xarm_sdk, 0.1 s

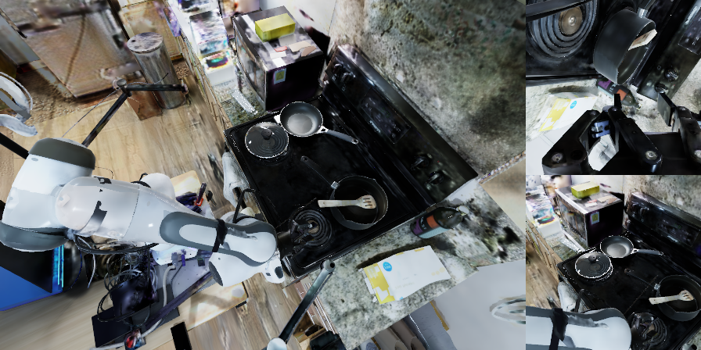R 413 -269 250, 91 1 -42, 37 46 81, 48. Camera 178 -382 1045, 21 41 -89, 90 -45 0
arm.set_servo_cartesian([412.5, -268.7, 249.9, 117.4, 24.2, 102.6])
arm.set_gripper_position(466)

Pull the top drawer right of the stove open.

arm.set_servo_cartesian([380.5, -290.9, 233.5, 113.7, 23.6, 96.2])
arm.set_gripper_position(465)
